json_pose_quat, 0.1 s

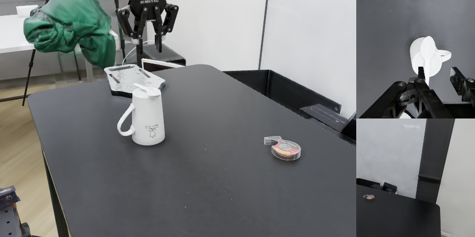R 511 369 244, -1 -1 -100, -100 0 1, 41. Camera 187 -351 480, 43 78 -46, 88 -48 0
{"arm": {"position": [0.511, 0.369, 0.244], "rotation": [0.006, 0.706, -0.708, 0.002], "gripper": 0.041}}

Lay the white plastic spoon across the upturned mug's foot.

{"done": true}
